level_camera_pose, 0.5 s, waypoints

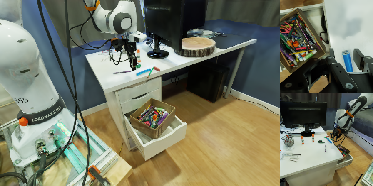R -75 358 788, -2 100 6, -32 -6 95, 38. Camera 438, -5 58 81, 100 9 0
R481589447498600506468494595038

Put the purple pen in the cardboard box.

R460593472500600500489500599038
